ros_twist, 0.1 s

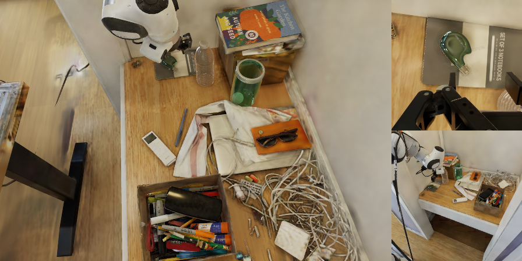R 685 275 109, 8 42 -91, 97 17 16, 64. Camera 720 -371 769, 3 46 -89, 100 -7 0

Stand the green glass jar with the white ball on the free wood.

twist: {linear: {x: 0.085, y: -0.196, z: 0.151}, angular: {x: -0.51, y: -0.85, z: 0.95}}
gripper: {position: 0.044}
